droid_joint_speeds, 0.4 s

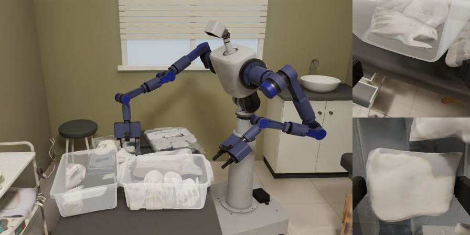R joints -3 108 97 -11 -7 73 -59, 648 -47 44, 2 14 -99, 96 -27 -2, 72. L joints 101 90 -75 -138 21 51 -13, 308 435 126, 81 2 -58, 2 -100 -1, 82. Camera 976 1681 863, -32 -88 -34, -94 34 0

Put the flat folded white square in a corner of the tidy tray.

[0.01, 0.00, -0.09, -0.05, 0.09, 0.09, -0.01, 0.24, 0.00, 0.00, 0.00, 0.00, 0.00, 0.00, 0.00, 0.00]
